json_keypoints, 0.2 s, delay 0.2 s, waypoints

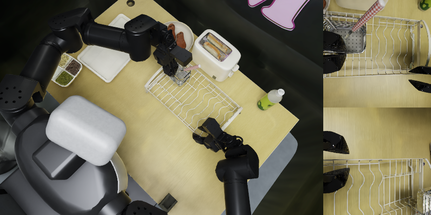R 401 -177 131, 0 57 -82, 100 0 0, 30. L 489 64 250, 0 -31 -95, -100 0 -1, 3. Camera 150 -194 1228, 19 19 -96, 69 -72 0
{"right": {"points": [400.9, -245.4, 229.9, 375.8, -177.1, 131.3, 425.5, -176.9, 131.3]}, "left": {"points": [488.2, 101.5, 363.8, 477.5, 64.1, 249.7, 500.1, 64.0, 249.9]}}

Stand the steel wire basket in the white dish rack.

{"right": {"points": [400.1, -246.3, 229.1, 375.8, -177.7, 130.7, 424.5, -177.8, 130.6]}, "left": {"points": [486.8, 91.4, 307.9, 477.2, 54.2, 193.8, 497.2, 54.1, 193.9]}}
